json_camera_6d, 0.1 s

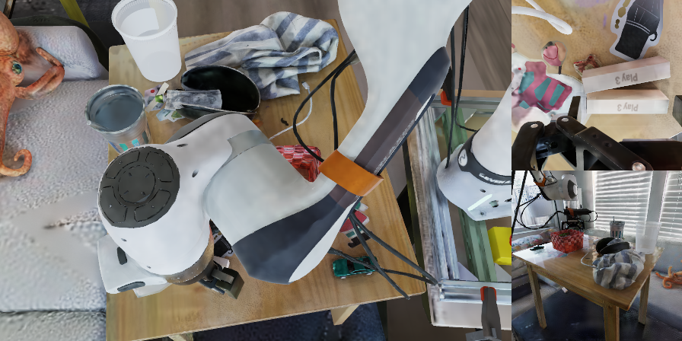R -90 164 634, 2 44 90, 90 38 -20, 88. Camera 660, -1 -45 -89
{"arm": {"position": [-0.090, 0.164, 0.634], "rotation": [0.426, -0.816, 0.392, 0.905, 0.375, -0.201], "gripper": 0.088}}

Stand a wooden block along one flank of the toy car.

{"arm": {"position": [-0.091, 0.170, 0.640], "rotation": [0.433, -0.806, 0.404, 0.902, 0.381, -0.205], "gripper": 0.088}}
